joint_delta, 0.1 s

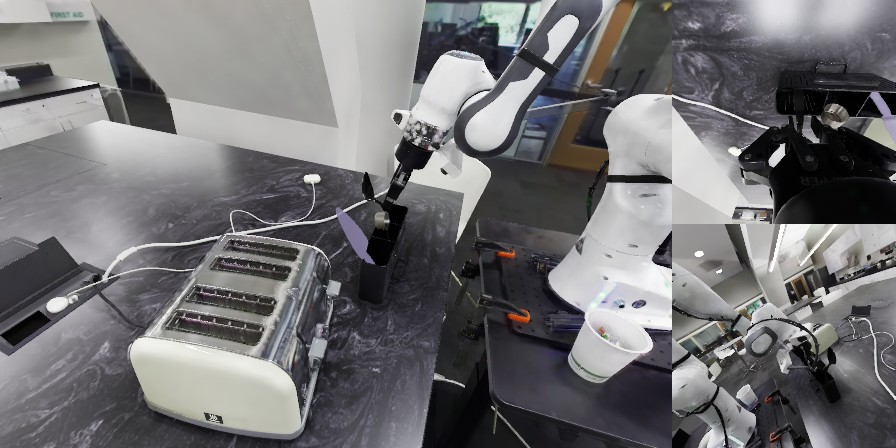R joints 19 -2 -30 -159 -7 174 -3, 450 -76 149, 28 -5 -96, 6 100 -3, 36. Camera 395 639 550, 21 -80 -56, -96 -28 4

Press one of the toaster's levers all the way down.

R446355547472378378602491
